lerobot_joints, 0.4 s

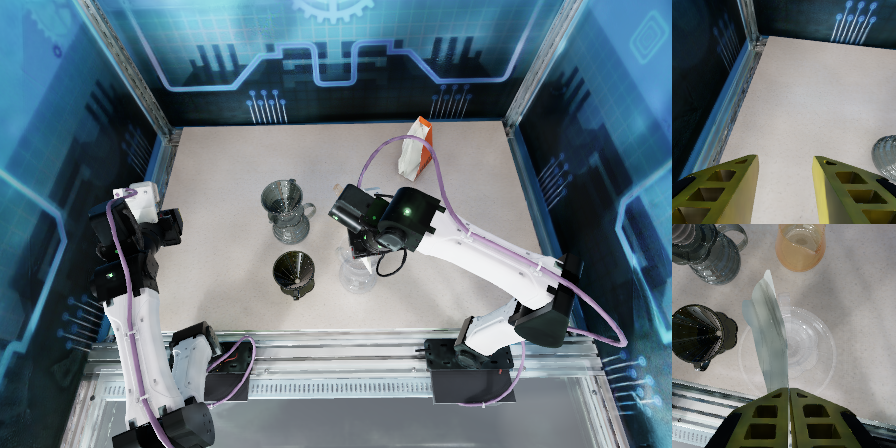R joints 60 84 89 -77 15 47, 190 -65 247, 37 12 -92, 19 -98 -6, 0. L joints 22 43 52 -43 10 6, 249 372 268, 81 15 -57, 17 -98 0, 35. Camera -157 -12 941, 49 2 -87, -1 -100 -2
{"right_j1.pos": 59.9, "right_j2.pos": 83.9, "right_j3.pos": 88.8, "right_j4.pos": -77.2, "right_j5.pos": 15.4, "right_j6.pos": 47.4, "right_grip.pos": 0, "left_j1.pos": 21.7, "left_j2.pos": 43.1, "left_j3.pos": 51.7, "left_j4.pos": -43.4, "left_j5.pos": 9.7, "left_j6.pos": 6.1, "left_grip.pos": 38}

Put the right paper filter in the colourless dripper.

{"right_j1.pos": 59.9, "right_j2.pos": 83.7, "right_j3.pos": 88.8, "right_j4.pos": -77.2, "right_j5.pos": 15.4, "right_j6.pos": 47.4, "right_grip.pos": 14, "left_j1.pos": 21.7, "left_j2.pos": 43.1, "left_j3.pos": 51.7, "left_j4.pos": -43.4, "left_j5.pos": 9.7, "left_j6.pos": 6.1, "left_grip.pos": 39}
